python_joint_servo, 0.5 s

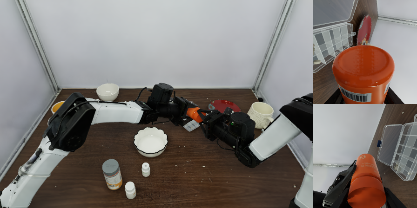R joints 29 103 27 68 -3 82, 377 -180 117, 84 53 -14, -4 -20 -98, 50. L joints -49 143 111 9 16 -94, 413 -153 112, 36 -85 -37, 31 -26 91, 52. Camera -193 -8 648, 78 1 -63, 1 -100 0
right.servo_j([0.503, 1.798, 0.467, 1.191, -0.060, 1.424])
right.gripper.move(0.050)
left.servo_j([-0.863, 2.488, 1.945, 0.149, 0.285, -1.634])
left.gripper.move(0.052)

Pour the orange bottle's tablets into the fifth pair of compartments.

right.servo_j([0.505, 1.800, 0.469, 1.209, -0.053, 1.444])
right.gripper.move(0.008)
left.servo_j([-0.863, 2.488, 1.946, 0.159, 0.293, -1.631])
left.gripper.move(0.086)
